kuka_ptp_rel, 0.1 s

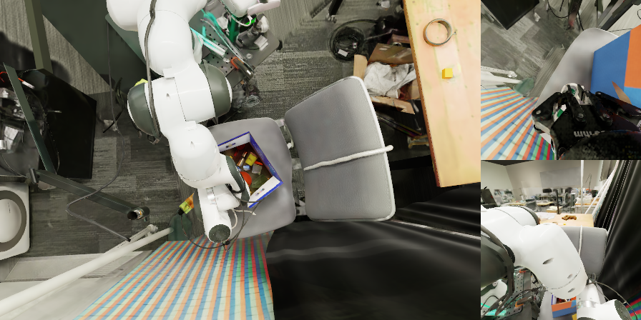R joints -23 57 -6 -100 -1 136 -29, 451 -266 -273, -36 7 -93, -3 100 8, 20. Camera 508 -150 942, -7 6 -100, 65 76 0

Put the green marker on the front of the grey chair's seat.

PTP_REL {A1 -0.63, A2 1.51, A3 0.43, A4 0.91, A5 0.81, A6 0.87, A7 -0.76}
GRIP(0.3)
